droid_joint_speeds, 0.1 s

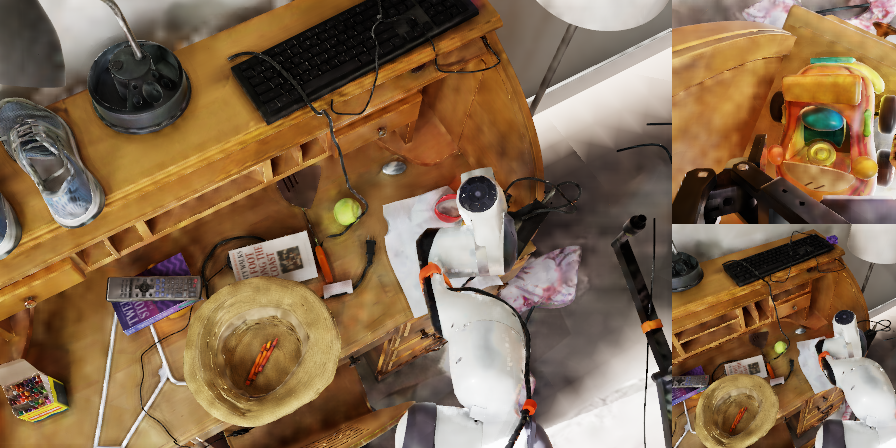R joints -54 67 1 -55 -20 137 -51, 468 -707 48, -3 -37 -93, -19 91 -36, 84. Camera 255 -60 1403, 30 -27 -91, -66 -75 0

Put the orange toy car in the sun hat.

[0.03, -0.01, -0.05, -0.02, 0.07, 0.01, -0.02, 0.00]
